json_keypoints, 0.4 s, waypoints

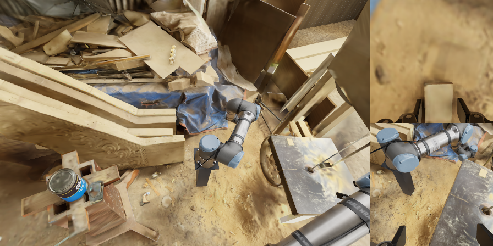R 429 -59 1005, -24 52 -82, 90 43 1, 87. L 459 837 21, 2 0 -100, 89 45 2, 47. Camera -155 -246 1698, 1 58 -82, 100 -2 0
{"right": {"points": [457.7, -121.4, 1103.3, 380.3, -81.8, 1004.7, 477.4, -36.0, 1005.4]}, "left": {"points": [456.3, 836.8, 140.5, 488.8, 852.2, 21.2, 428.8, 822.2, 19.8]}}

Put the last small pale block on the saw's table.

{"right": {"points": [457.7, -121.4, 1103.3, 380.2, -81.8, 1004.7, 477.5, -36.0, 1005.3]}, "left": {"points": [455.7, 836.8, 139.8, 470.5, 843.1, 20.2, 446.2, 831.1, 19.6]}}
